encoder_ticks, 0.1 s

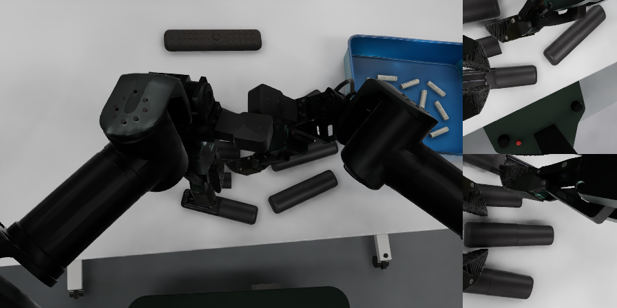R joints -42 -17 58 -86 0 47 51, 452 79 12, 4 57 -82, 100 -8 -1, 45. L joints -42 39 -56 -98 -14 27 -91, 363 118 42, -34 -30 -89, -90 37 22, 20. Camera 161 220 872, 31 -16 -94, -6 -99 14
1564,1856,2707,1072,2047,2578,2628,45,1567,2495,1408,934,1893,2357,1010,20

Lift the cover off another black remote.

1563,1852,2710,1072,2043,2573,2622,52,1567,2495,1408,934,1893,2357,1010,20
